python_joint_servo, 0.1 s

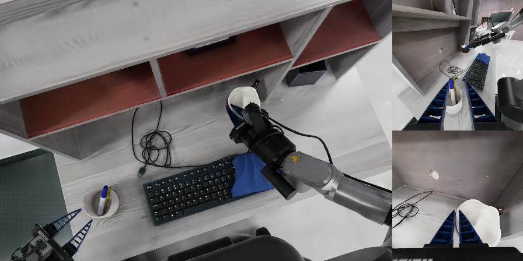R joints -8 -53 44 -102 49 21 6, 433 -199 104, 85 31 -43, 34 -94 0, 8. L joints 24 45 10 -96 -49 -69 15, 255 258 197, 49 -83 -25, -86 -51 0, 35. Camera 200 -18 1065, 21 -7 -98, -30 -95 0
right.servo_j([-0.139, -0.932, 0.769, -1.781, 0.847, 0.373, 0.096])
right.gripper.move(0.008)
left.servo_j([0.417, 0.779, 0.177, -1.678, -0.861, -1.202, 0.269])
left.gripper.move(0.035)

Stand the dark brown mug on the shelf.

right.servo_j([-0.139, -0.931, 0.765, -1.782, 0.854, 0.371, 0.099])
right.gripper.move(0.000)
left.gripper.move(0.036)
